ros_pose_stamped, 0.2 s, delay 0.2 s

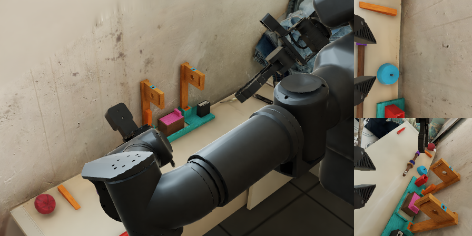R 359 -44 172, 25 73 -64, 65 -62 -45, 25. L 442 333 85, 65 1 -76, 2 -100 1, 57. Camera -318 775 904, 60 -51 -61, -65 -76 0
right_pose: {position: {x: 0.3594, y: -0.0442, z: 0.1725}, orientation: {x: -0.861, y: -0.276, z: -0.257, w: 0.341}}
right_gripper: {position: 0.0254}
left_pose: {position: {x: 0.4416, y: 0.3327, z: 0.0853}, orientation: {x: -0.939, y: -0.011, z: -0.345, w: 0.001}}
left_gripper: {position: 0.0573}

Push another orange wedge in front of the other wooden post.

right_pose: {position: {x: 0.3594, y: -0.0442, z: 0.1724}, orientation: {x: -0.862, y: -0.275, z: -0.257, w: 0.340}}
right_gripper: {position: 0.0260}
left_pose: {position: {x: 0.4505, y: 0.3929, z: 0.0937}, orientation: {x: -0.967, y: -0.012, z: -0.256, w: 0.000}}
left_gripper: {position: 0.0585}
